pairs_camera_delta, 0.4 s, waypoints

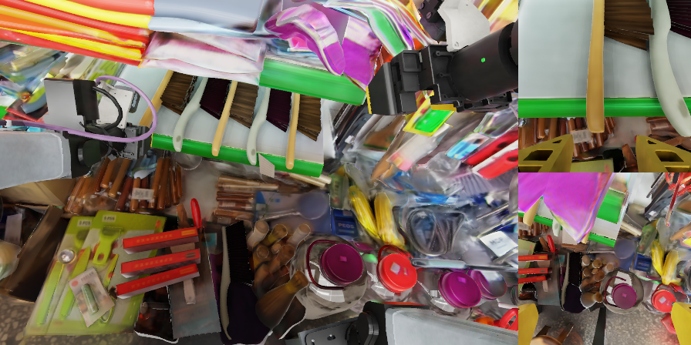R 203 -96 366, -23 8 97, 97 -9 24, 93. L -274 -85 588, 4 -25 97, 98 19 1, 41. Camera 537, 13 -54 -83

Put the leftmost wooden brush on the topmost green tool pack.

L: position x=+3 y=-15 z=-2 rotation rx=+2.5 ry=-0.3 rz=+0.4 grip=-1
